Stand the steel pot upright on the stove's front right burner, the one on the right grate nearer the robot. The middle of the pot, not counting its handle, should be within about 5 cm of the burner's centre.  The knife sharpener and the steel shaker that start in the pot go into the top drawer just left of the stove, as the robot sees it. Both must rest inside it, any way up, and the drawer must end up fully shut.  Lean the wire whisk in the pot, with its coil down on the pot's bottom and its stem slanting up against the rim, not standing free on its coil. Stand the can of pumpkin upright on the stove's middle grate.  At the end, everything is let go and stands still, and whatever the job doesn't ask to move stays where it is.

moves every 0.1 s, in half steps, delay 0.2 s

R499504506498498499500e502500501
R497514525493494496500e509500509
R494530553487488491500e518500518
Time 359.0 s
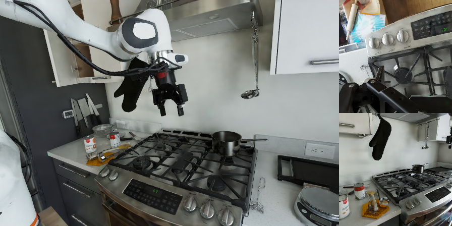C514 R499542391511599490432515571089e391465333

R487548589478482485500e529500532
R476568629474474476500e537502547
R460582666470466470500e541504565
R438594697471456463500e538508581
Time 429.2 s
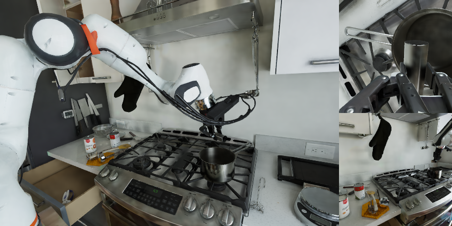C514 R551578426535592520420540455031e431480360

R508500506
R508498506
R506496505
R505498503
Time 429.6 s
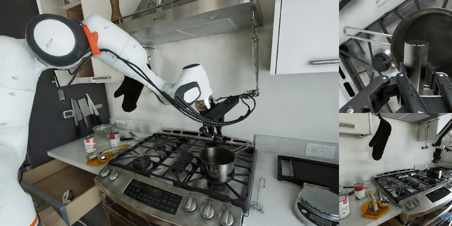C514 R551579427535592519420540455031e431481360

hold
hold
hold
hold
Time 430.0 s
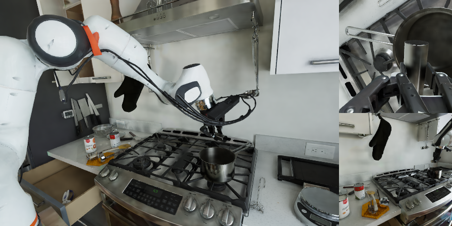C514 R552579427535592520420540455031e431481361

hold
R493502510e497498501
R473506531501500503490e492498507
R440516566504498506490e485498517
R398526606504498511490e475496528
R354538637504498515490e463494535
R306548656504500520490e451490540
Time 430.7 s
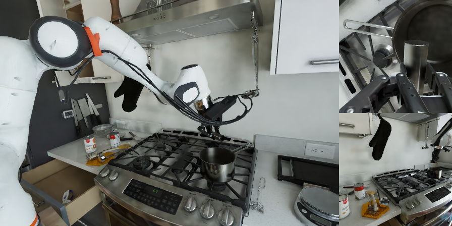C514 R546580435533592521420539455031e430481363

R264556665503500521490e438488543
R320540607501500516490e451486527
R296540600498500517490e442484523
R267540592497502519490e434482521
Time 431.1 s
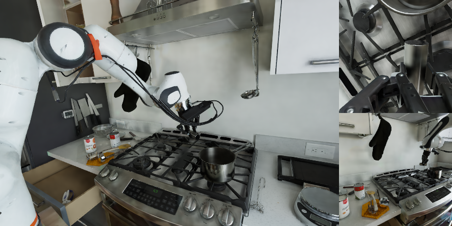C514 R517588463524594524417533456031e424481370

R206548598494504521490e418478522
R265534564494502517490e430478510
R237534548491502518490e424476505
R220536524488502516490e419474498
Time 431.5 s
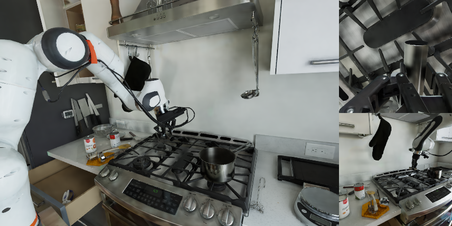C514 R480596482514596524413524456031e415481377

R290524501489502513490e436476489
R251528488488502512490e427474486
R228532468485502513490e422474482
R294522461488502507490e439476479
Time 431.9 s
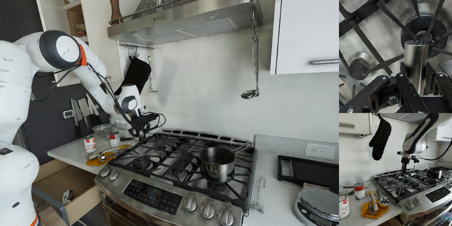C514 R443602490506598521411515456031e405480380

R267526443485502508490e432476475
R259526423484502505490e430476470
R238530399480504504490e424474465
R310518410484502501490e444476465
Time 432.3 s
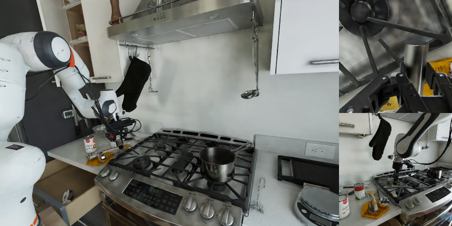C514 R406608489500599515410507457031e394479381

R323516397485502499490e448476461
R346514388486502497490e454476457
R346516374484502496490e454476453
R351514368485500495490e457478452
